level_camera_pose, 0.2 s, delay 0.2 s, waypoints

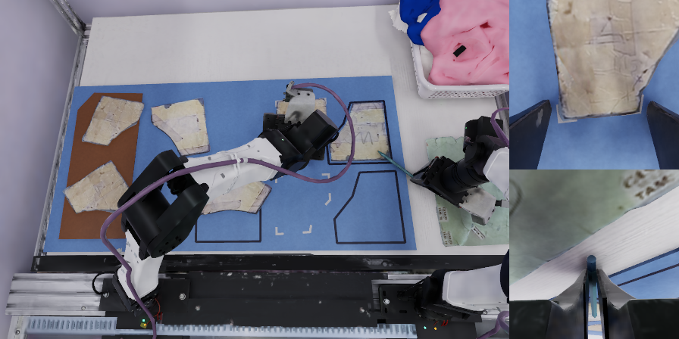R 331 837 260, -10 99 6, -64 -2 -77, 6. L 39 824 359, 3 74 68, 100 3 -8, 88. Camera 849, -6 94 33, 100 7 0
R583709315490599506436498423006 L510706340503574568600503492088

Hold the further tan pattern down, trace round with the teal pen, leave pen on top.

R583701317489599510436501423000 L511698341508571570600498491084
